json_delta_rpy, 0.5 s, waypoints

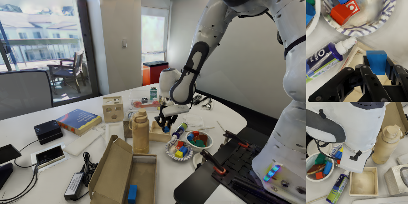R 488 23 105, -4 0 -100, 33 94 -1, 29. Camera 22 541 631, 67 -59 -46, -65 -76 2

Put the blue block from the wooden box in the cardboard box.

{"arm": {"position": {"x": -119.6, "y": 132.3, "z": 17.7}, "rotation": {"roll": 0.5, "pitch": 0.5, "yaw": 37.8}, "grip": 0.00}}
